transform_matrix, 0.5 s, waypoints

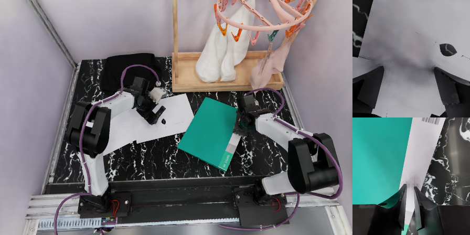R 275 -268 39, 38 -11 -92, -31 -95 -2, 14. L 395 138 18, 27 -35 -90, -78 -63 1, 91. Camera -104 20 899, 48 -1 -88, -4 -100 -1
right matrix: 0.872 -0.306 0.381 0.275 -0.288 -0.952 -0.105 -0.268 0.395 -0.018 -0.919 0.039; gripper: 0.014
left matrix: 0.567 -0.777 0.275 0.395 -0.694 -0.630 -0.348 0.138 0.444 0.007 -0.896 0.018; gripper: 0.091

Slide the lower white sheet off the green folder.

right matrix: 0.887 -0.300 0.351 0.270 -0.279 -0.954 -0.109 -0.268 0.368 -0.001 -0.930 0.029
left matrix: 0.595 -0.767 0.241 0.382 -0.706 -0.641 -0.301 0.152 0.385 0.009 -0.923 0.010
